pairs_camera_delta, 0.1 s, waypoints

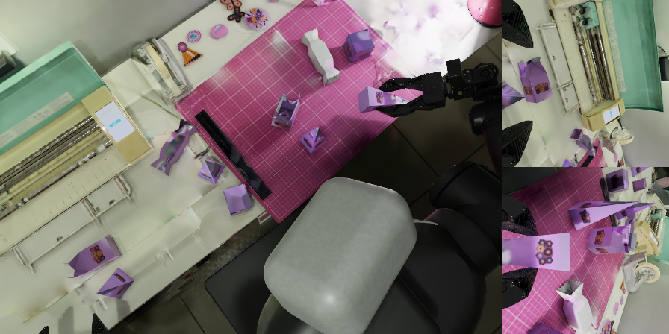R 349 -181 1131, -87 10 48, -1 -98 19, 42. L -366 307 847, -21 -68 70, 97 -24 6, 92. Camera 1130, 0 -19 -98

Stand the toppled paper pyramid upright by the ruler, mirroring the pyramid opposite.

R: position x=+1 y=-2 z=-9 rotation rx=-0.2 ry=+0.1 rz=+0.2 grip=-42
